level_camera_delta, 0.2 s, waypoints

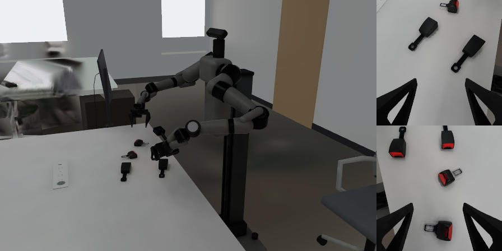R -289 666 1826, -1 77 -64, -100 -1 1, 79. L -134 666 1411, -45 71 54, 77 0 64, 76. Base. Camera 821, 0 34 94, 100 0 0

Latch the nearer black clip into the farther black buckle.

R500500500500500500499 L500500500500500500501 B509504500
